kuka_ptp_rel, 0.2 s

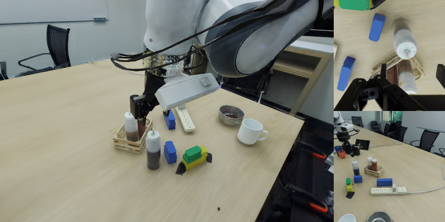R joints 18 28 16 -102 -26 134 64, 601 340 223, 21 -7 -97, 28 96 -1, 73. Camera 356 613 505, 49 -66 -57, -79 -62 4

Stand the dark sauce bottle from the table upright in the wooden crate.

PTP_REL {A1 0.70, A2 3.51, A3 -1.34, A4 -0.08, A5 -1.96, A6 3.42, A7 1.68}
GRIP(74.0)
